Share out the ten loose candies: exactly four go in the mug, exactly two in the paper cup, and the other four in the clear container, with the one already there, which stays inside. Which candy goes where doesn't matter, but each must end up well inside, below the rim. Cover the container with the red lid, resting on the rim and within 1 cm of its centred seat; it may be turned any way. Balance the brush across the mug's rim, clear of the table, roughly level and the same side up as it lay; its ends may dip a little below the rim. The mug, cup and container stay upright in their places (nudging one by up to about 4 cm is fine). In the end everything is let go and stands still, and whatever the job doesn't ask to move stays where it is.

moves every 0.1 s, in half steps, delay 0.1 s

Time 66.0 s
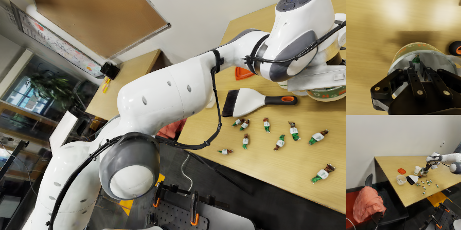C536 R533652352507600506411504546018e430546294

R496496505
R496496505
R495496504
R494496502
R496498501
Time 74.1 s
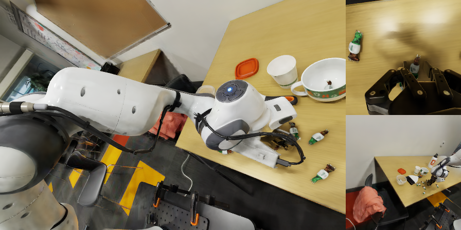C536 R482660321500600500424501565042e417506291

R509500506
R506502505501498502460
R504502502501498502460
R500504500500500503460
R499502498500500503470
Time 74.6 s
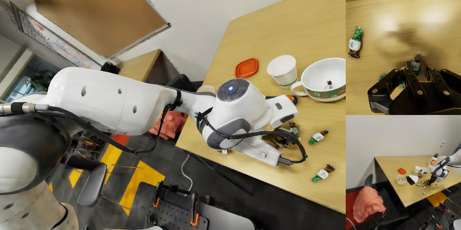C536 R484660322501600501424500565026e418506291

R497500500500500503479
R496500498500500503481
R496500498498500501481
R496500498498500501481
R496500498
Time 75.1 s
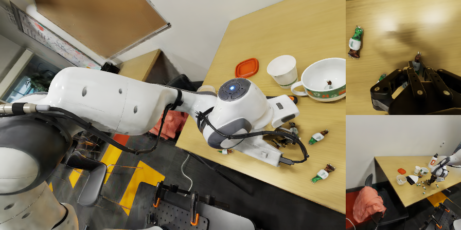C536 R484660322500600501424500565019e418506291

hold
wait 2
R499484498
R499466498500502500490
R514428509502508499490
R532392519502514496490
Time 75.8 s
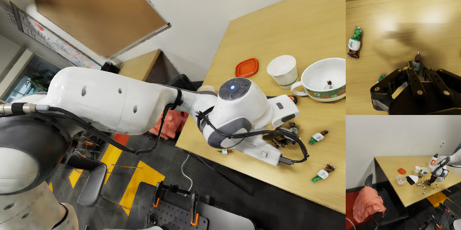C536 R484660322500600501424499565019e417506291

R558372537502520496490
R575366549504522495490
R578388554501520494490
R579416551501520494490
R578440547499518496490
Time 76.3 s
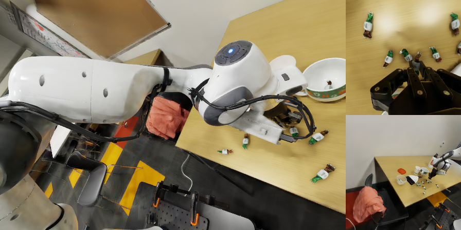C536 R495641330501600504430498572019e414500289

R557466529496514495490
R563476530496514495490
R572482536495514494490
R584480545497516492490
R568486534495512494490
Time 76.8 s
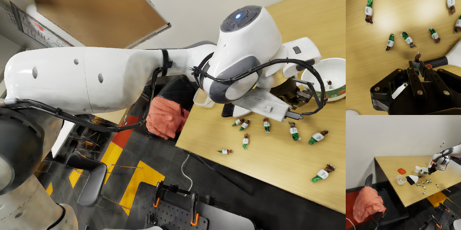C536 R505633337502600505436497577019e415503290

R575490536496512495490
R580492540496514495490
R593492547498516494490
R577496535498514494490
R581504537497514492490
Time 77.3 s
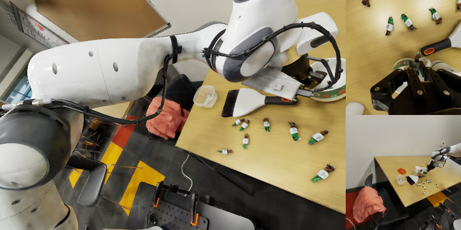C536 R516630345503600506441497581019e420511293

R586512541498516494490
R596514548498516494490
R592536546498516494490
R586558541498516491490
R566554528498514491490
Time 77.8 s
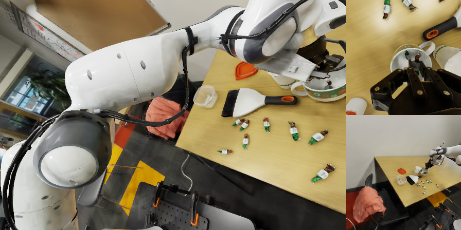C536 R527632352504600506447497585019e425526295

R547560519498510491490
R532554513498508494490
R526546508498506494490
R522538506499506496490
R521530504499506496490
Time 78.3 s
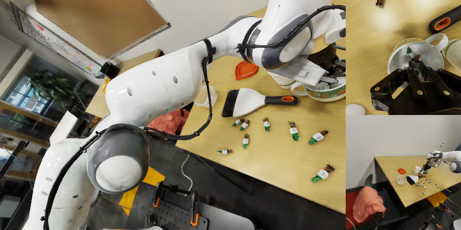C536 R532644355505600505449498586019e429541296

R520520503499506496490
R518516504501504494490
R515512504501504494490
R515512504501504494490
R516512505501504494490
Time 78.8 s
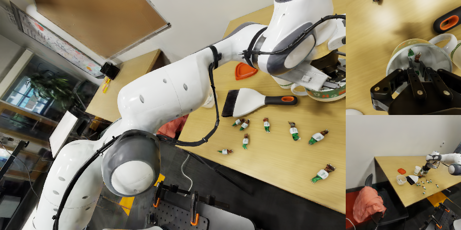C536 R532649355505600505449499586019e430548295

R516514505501506494490
R516510505501506494490
R516506505501506494490
R516500505501506494490
R516496505501504494490
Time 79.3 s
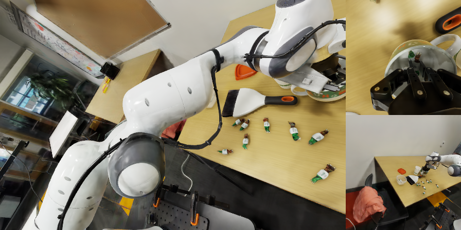C536 R532652355505600505449499586019e430551295

R515494504501504494490
R514494502499504496490
R511496502
R508498501
R504502499
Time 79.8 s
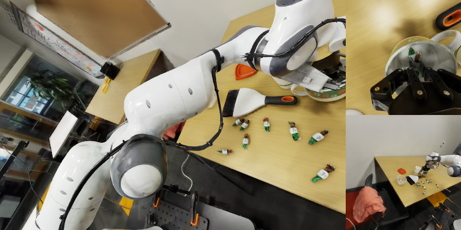C536 R534652355507600505450499587019e430552294

hold
hold
hold
hold
R497498500
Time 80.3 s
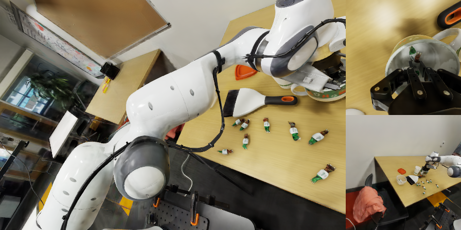C536 R535652355508600505451500587019e430554294

hold
hold
hold
R499498498500500500514
R499498498500500500509
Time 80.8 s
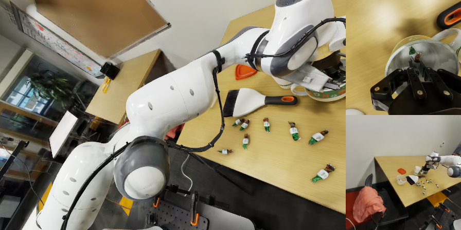C536 R534652355508600504451500587019e430554294

R499498498500500500509
hold
hold
hold
hold
